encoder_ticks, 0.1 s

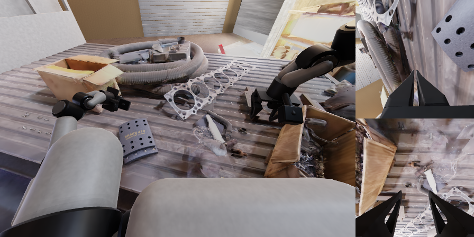R joints -97 75 -87 -108 -13 -53 -67, 359 -230 242, 0 0 -100, 21 98 0, 59. L joints 4 39 30 -113 -31 -36 -71, 558 332 148, 63 -33 -71, -63 32 -71, 4. Torso joints 440. Base. Camera 65 61 536, 70 0 -72, 0 -100 0
948,2897,1055,822,1905,1443,1287,59,2098,2495,2384,766,1695,1633,1238,4,440,0,0,2048

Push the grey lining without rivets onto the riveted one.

948,2897,1056,822,1905,1443,1287,60,2098,2495,2384,766,1695,1633,1238,5,440,9,-4,2050
